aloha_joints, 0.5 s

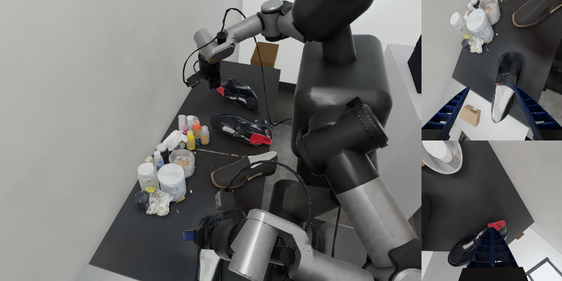R joints -69 -63 68 -88 117 -89 89, 436 -372 142, 11 -38 -92, 69 -64 35, 0. L joints 38 46 35 -137 -100 -68 -21, 241 332 168, 47 -35 -81, -86 -39 -33, 102. Camera 122 687 922, 20 -67 -71, -96 -29 0
[0.672, 0.812, 0.619, -2.391, -1.741, -1.194, -0.362, 1.00, -1.212, -1.102, 1.185, -1.532, 2.044, -1.560, 1.548, 0.00]

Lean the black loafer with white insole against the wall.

[0.728, 0.897, 0.607, -2.417, -1.776, -1.192, -0.323, 1.00, -1.382, -1.072, 1.437, -1.387, 1.951, -1.561, 1.443, 0.00]
